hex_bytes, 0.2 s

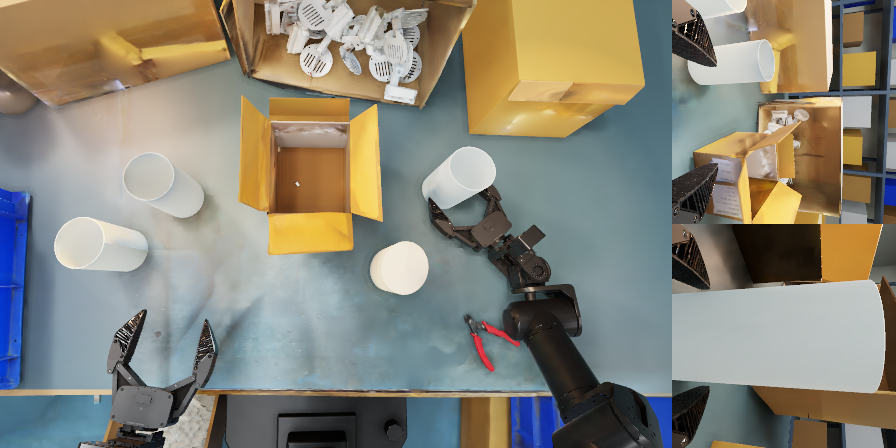R 273 835 230, -59 14 79, 80 0 60, 92. L -219 652 -31, 16 22 96, 99 -2 -16, 92. Camera 871, 4 99 16, 100 -5 0

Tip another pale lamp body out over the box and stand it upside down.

80A7F8877800800800028800800800800800800000
